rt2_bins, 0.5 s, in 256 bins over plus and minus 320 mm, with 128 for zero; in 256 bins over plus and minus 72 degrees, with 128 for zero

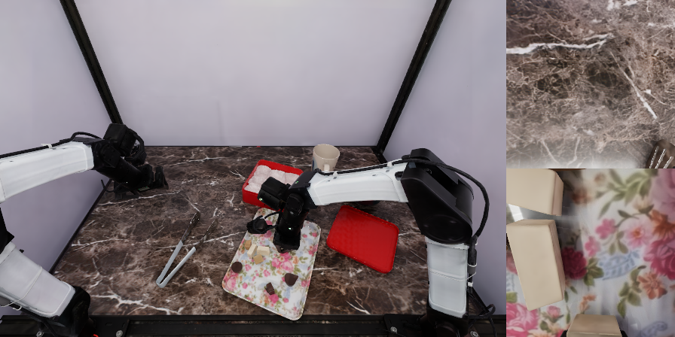R 220 -76 22, 2 12 -99, 98 -21 0, 26. L 347 322 123, 39 -19 -90, 13 -96 26, 95. Camera -171 11 658, 76 0 -65, 0 -100 0

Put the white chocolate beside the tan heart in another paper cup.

0 133 124 154 125 129 128 216 128 128 128 128 128 128 0
